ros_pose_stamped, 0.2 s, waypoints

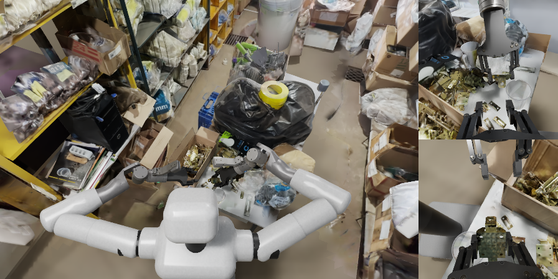R 314 -69 149, -13 67 -73, 99 16 -2, 40. L 319 28 182, 16 -92 -34, -99 -15 -6, 36. Camera -138 -31 1199, 55 0 -84, 2 -100 2
right_pose: {position: {x: 0.3144, y: -0.0694, z: 0.1495}, orientation: {x: -0.605, y: -0.707, z: -0.228, w: 0.285}}
right_gripper: {position: 0.0396}
left_pose: {position: {x: 0.3188, y: 0.0281, z: 0.1824}, orientation: {x: 0.612, y: -0.545, z: 0.450, w: 0.354}}
left_gripper: {position: 0.0359}

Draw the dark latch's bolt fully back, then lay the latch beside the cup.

right_pose: {position: {x: 0.3146, y: -0.0696, z: 0.1497}, orientation: {x: -0.604, y: -0.708, z: -0.228, w: 0.286}}
right_gripper: {position: 0.0000}
left_pose: {position: {x: 0.3061, y: -0.0099, z: 0.1665}, orientation: {x: 0.594, y: -0.560, z: 0.435, w: 0.379}}
